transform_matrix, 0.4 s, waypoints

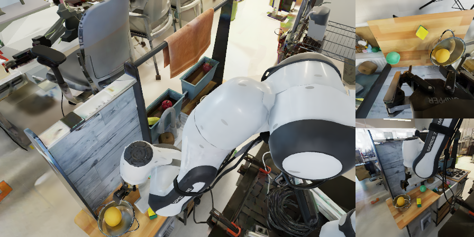R 642 245 124, 29 -1 -96, 2 100 0, 85. Camera 272 441 933, 41 -53 -74, -79 -61 0
matrix: -0.958 0.019 0.286 0.642 0.018 1.000 -0.006 0.245 -0.286 0.000 -0.958 0.124; gripper: 0.085

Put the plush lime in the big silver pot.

matrix: -0.985 -0.016 0.170 0.646 -0.015 1.000 0.006 0.109 -0.170 0.003 -0.985 0.121
